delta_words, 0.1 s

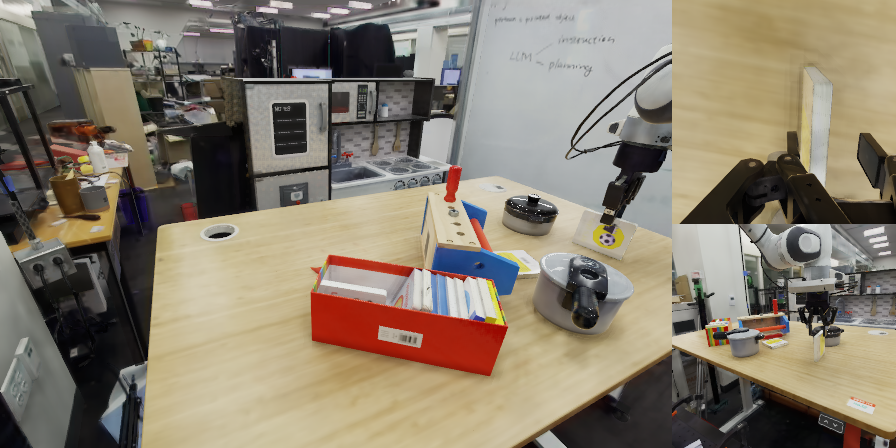R 632 300 662, 0 100 -1, -82 -1 -57, 48. Camera 392, 1 45 89, 100 -2 0

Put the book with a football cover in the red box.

R right 3 down 7 away 8 tipaway 1 ccw 1 tipright 1 close 12
